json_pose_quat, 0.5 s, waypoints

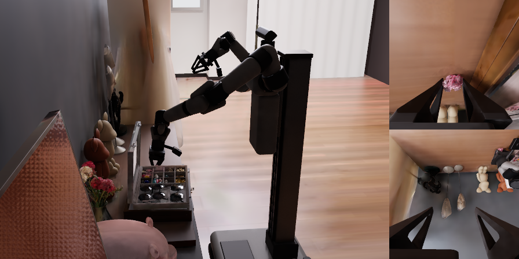R 280 -253 399, 78 0 -62, 2 100 2, 89. L 489 64 22, 16 12 -98, -2 99 12, 39. Camera 482 1800 838, -9 -93 -34, -100 10 0
{"right": {"position": [0.280, -0.253, 0.399], "rotation": [0.435, 0.014, 0.900, 0.006], "gripper": 0.089}, "left": {"position": [0.489, 0.064, 0.022], "rotation": [0.082, -0.003, 0.995, 0.059], "gripper": 0.039}}

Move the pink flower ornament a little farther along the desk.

{"left": {"position": [0.496, 0.036, 0.047], "rotation": [0.085, -0.009, 0.995, 0.046], "gripper": 0.035}}
